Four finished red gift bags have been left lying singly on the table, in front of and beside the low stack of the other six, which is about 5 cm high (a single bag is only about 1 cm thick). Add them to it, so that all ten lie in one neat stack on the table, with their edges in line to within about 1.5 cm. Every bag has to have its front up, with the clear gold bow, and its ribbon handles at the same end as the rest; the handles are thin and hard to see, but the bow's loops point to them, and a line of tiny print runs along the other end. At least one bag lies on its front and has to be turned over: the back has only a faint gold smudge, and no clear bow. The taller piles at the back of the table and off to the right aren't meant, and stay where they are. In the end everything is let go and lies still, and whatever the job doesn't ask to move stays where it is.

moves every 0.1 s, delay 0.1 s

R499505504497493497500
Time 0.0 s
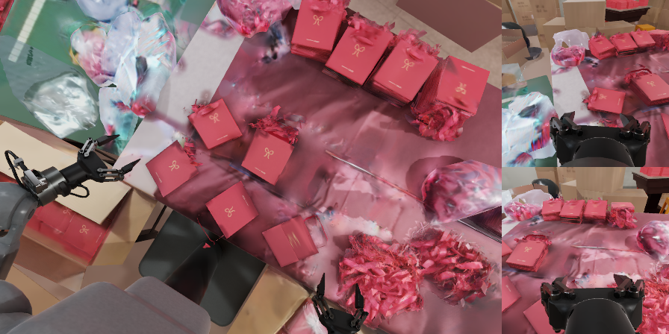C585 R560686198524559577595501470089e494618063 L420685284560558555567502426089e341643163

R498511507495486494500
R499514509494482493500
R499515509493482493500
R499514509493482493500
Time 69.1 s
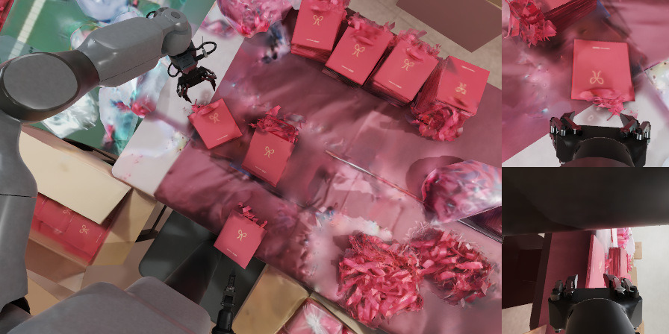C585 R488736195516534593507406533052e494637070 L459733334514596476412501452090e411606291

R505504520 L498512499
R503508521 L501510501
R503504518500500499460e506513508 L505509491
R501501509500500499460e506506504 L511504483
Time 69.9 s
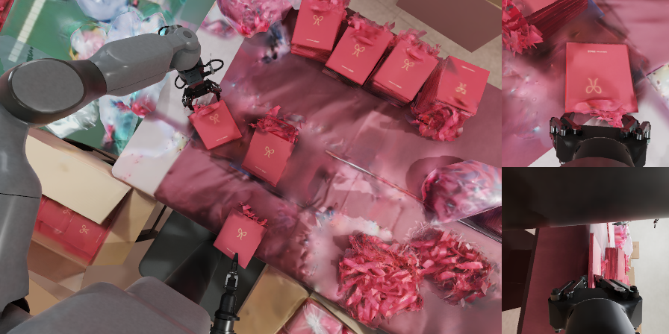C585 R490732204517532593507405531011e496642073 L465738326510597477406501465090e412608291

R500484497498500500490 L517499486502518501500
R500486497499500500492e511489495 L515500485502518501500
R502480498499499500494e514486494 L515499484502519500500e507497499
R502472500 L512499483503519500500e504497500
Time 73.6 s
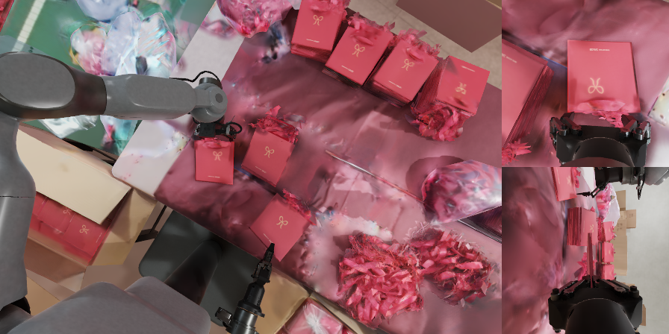C585 R523705219542531585513405528005e493639072 L472737295500598481400501506090e411601292

R534499506502513500496e463520514 L494500475498493500500e484505501
R536498504502514500496 L496500471498493500500
R538499502502516499496 L497500466497493500500
R532498502502513499496 L497501469497494500500
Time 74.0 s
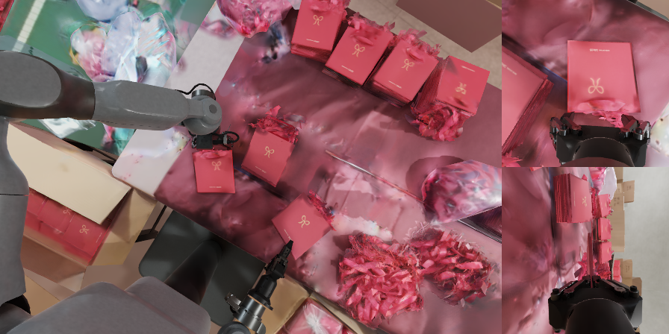C585 R537704220559529576517404523005e482647077 L470737286502598480400501495090e407602292

R529499501501513499496 L499501468498497500500
R531498498501515499496e473519522 L501501463
R526497500502513500496e474517522 L502500464
R517498510502509500496 L502501463e499509499
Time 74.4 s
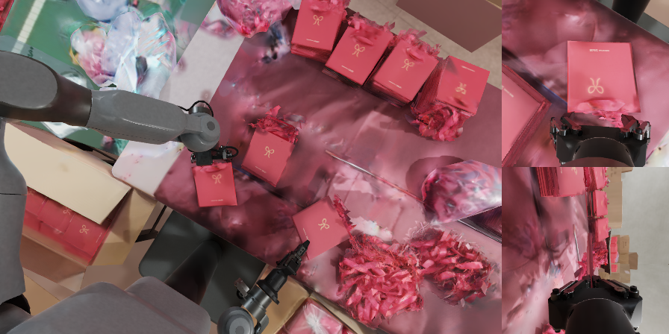C585 R548704219571527564520404518005e475655084 L470737274503598479400501492090e405603292

R510498521501505500496 L503501462e499511499
R505498524501503500496 L502501463
R500496530501500500496 L502500466
R496498536501498500496 L503500466
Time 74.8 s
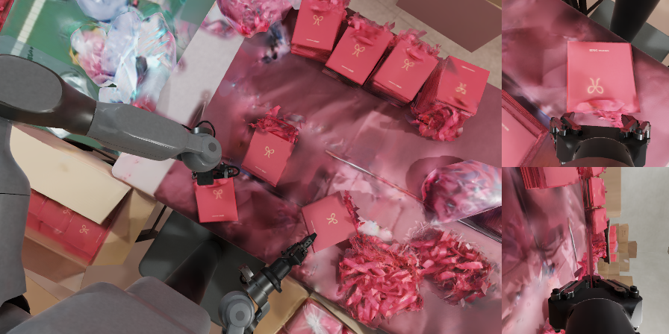C585 R551704227574527561521404518005e473662093 L471737262503598479400501492090e406605292

R495495536501497500496 L502500465
R489496534501493500496 L501500470
R483496534501489500496 L501500475
R480499534499487500496 L501500476e502511499
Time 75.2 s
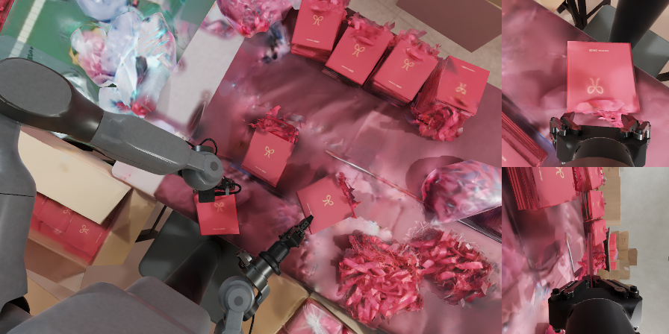C585 R546703241568527568520404519005e476668099 L472737251503598479400501492090e408607291

R488498521499492499496 L501500483e500509499
R487497521500492499496 L500501487
R480499526500488500496 L500501489
R478498530500487500496 L500501485
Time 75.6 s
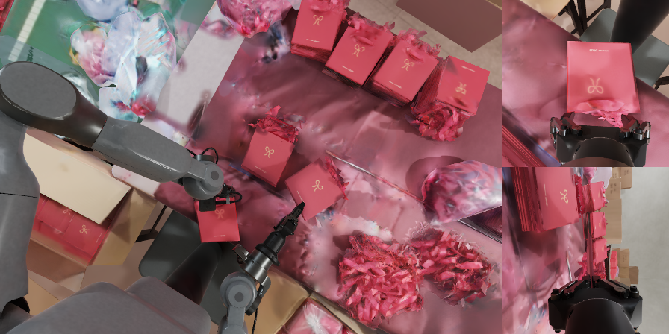C585 R539702251558528577517404522005e483670101 L472737246503598479400501492090e409609291

R478499528500486500496 L500495492
R475500529500485500496e534507506 L500490501
R478501524499487500496e534506507 L500488506
R475501524499486499496 L497479508499497500500
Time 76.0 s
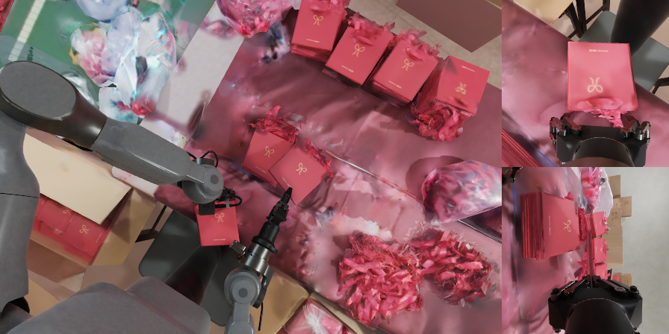C585 R530702261542529586514404526005e492673103 L472735246503598479400501493090e407607291

R472501524500485499496 L494470509499495500500
R476503520500488500496 L496471510500496500500
R476505518499488500496e532503510 L491474511499496500500e472489500
R472507518499485500496e536502511 L485474515499495500500e463490498
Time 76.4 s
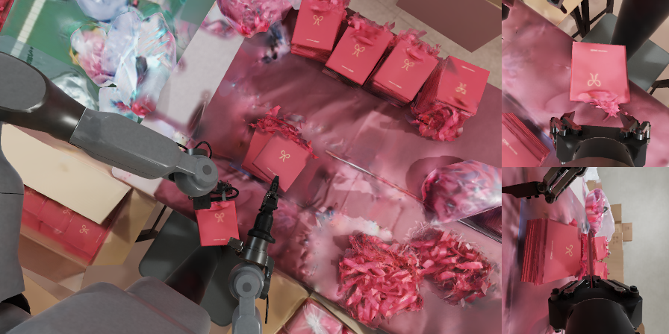C585 R519704270526530592510405528005e501674106 L469724250503597478401500487090e399602292

R475506516500486499496 L486478516499495499500
R490508508500494499496 L485483516499496499500
R497510503 L478486520499495500500
R500510501 L479489518499495500500
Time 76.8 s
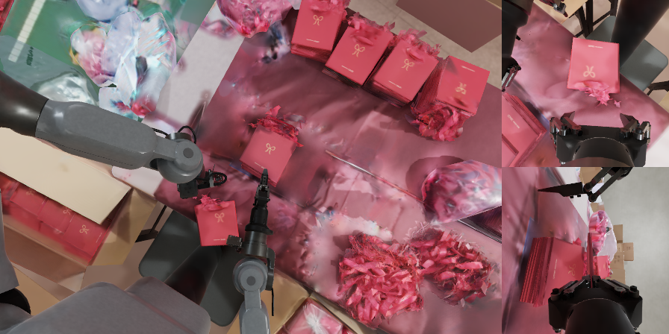C585 R513707273515530594505405529005e508675109 L462716258506597478402501480090e386598290

R499508500498500500540e507500503 L478491518499495500500
R499508500497500500540e508500503 L475491520499495500500
R499506500497499500540 L477492520499495500500
R500505501496499501521 L478492520499495500500e468502488
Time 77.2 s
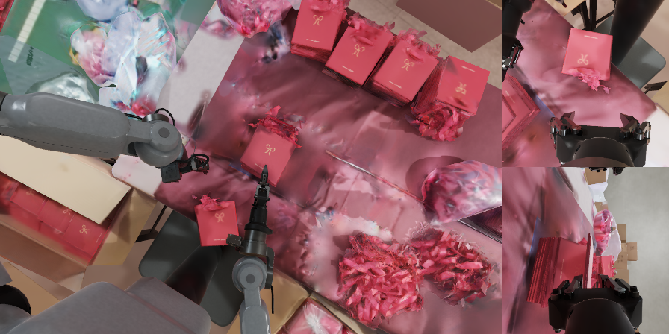C585 R513710273515533593506406533044e510675110 L453713265508597477404502473090e373595286

R500505502495500501508 L476492522500494500500e466504485
R501502503496500500500 L479493521500495500500
R500503504495500501500 L479492520499495500500
R500504504494500501500 L477491524499494500500
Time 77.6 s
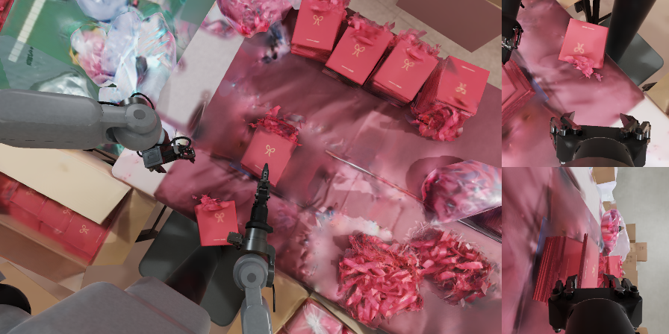C585 R513713273515541590507409540052e511676112 L444709273510597477406501467090e361595281

R500502505496500501500 L478493521499495500500
R499505505495500501500 L478493520499495500500
R499511503493500501500 L475491523499494500500e476506483
R500509504495500501500 L477492522500494500500e479507484
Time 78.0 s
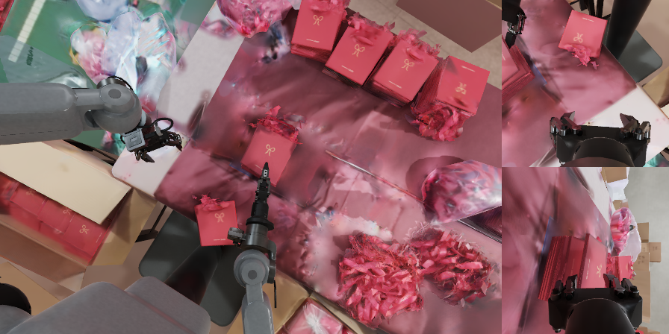C585 R513716274514549586508413548052e512677114 L435706282511596476408501460090e353595276

R499504494 L489497512
R497501484e509492486 L497500502
R496500475e512487478
R495501474
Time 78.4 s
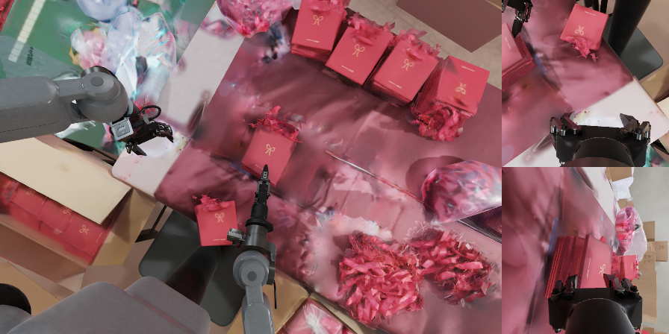C585 R512717270514550585509413549052e513675112 L432705285512597477410501457090e349596273

R495501477
R497496485
R499491491
R500489495
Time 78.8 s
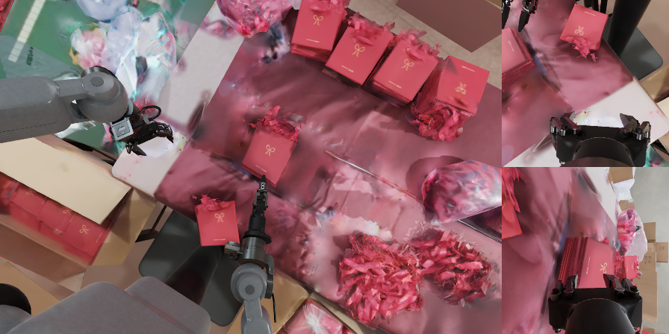C585 R511715263514550585509414550052e515672106 L432705285512597477409501458090e349596273

R500492496
R501493496
R501495497
R501495497
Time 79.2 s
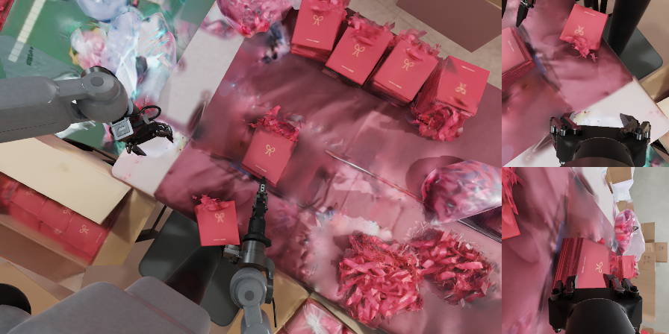C585 R511712262514550585509414550052e515671105 L432705285512597477409501457090e349596273

R501495497
R501495497
R501497498
R500499498
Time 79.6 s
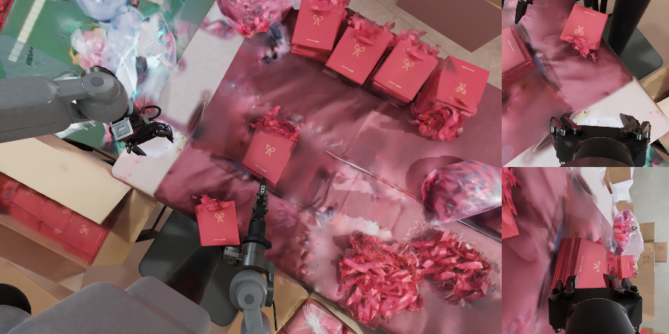C585 R510710261514550585509414550052e516670104 L432705285512597477409501457090e349596273

hold
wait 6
R485498505500493500500
R471496510501487500500
R473495511502488500500
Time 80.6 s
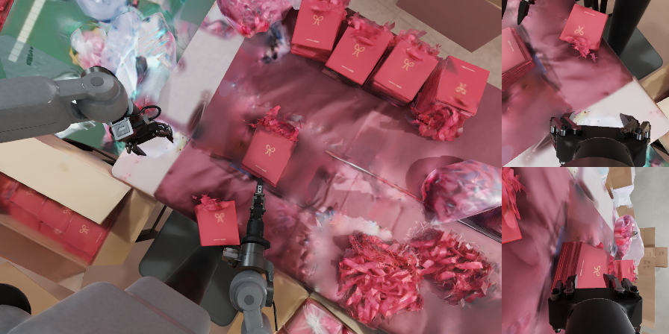C585 R504709263506550586504414550052e518670105 L432705285512597477409501457090e349596273

R473495511502488500500
R469495512501486500500e523500516
R474495511501488499500e523500517
R474495511502487498500
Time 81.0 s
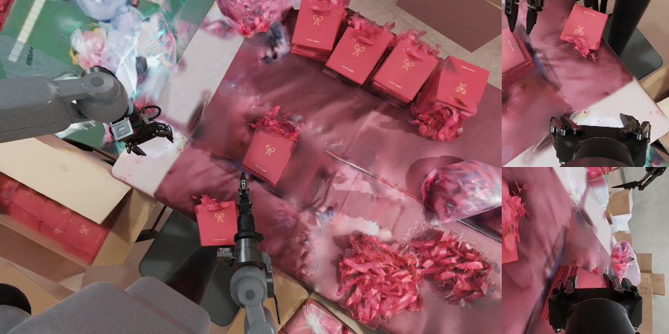C585 R493707267491549587496413549052e524671110 L432705285512597477409501457090e349596273

R468496511502484500500
R475496510502488500500
R490496505501487498500
R493496499501483498500e536486513
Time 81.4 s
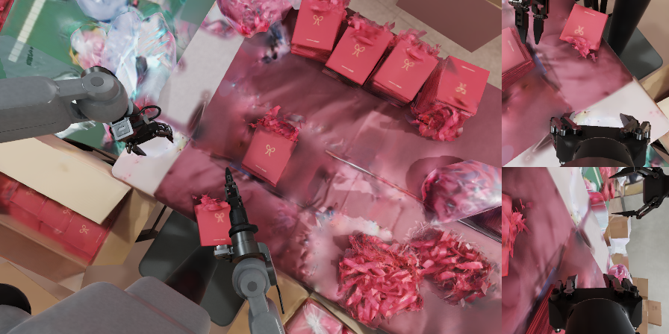C585 R481706269473547584486412545052e532669115 L432705285512597477409501457090e349596273

R515497492501483496500e548475507
R527501485500483495500
R537502482499484494500
R540501482499485494500
